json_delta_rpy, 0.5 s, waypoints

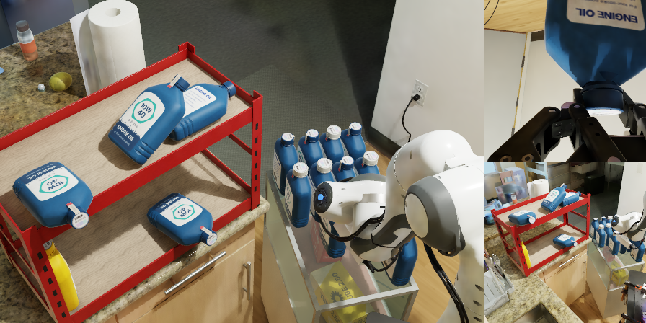R 137 -444 72, -59 -50 -63, 66 -75 -2, 38. Camera 198 617 1315, 24 -65 -72, -94 -35 0

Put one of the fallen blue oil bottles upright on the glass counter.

{"arm": {"position": {"x": 0.2, "y": 0.1, "z": 0.0}, "grip": 0.71}}
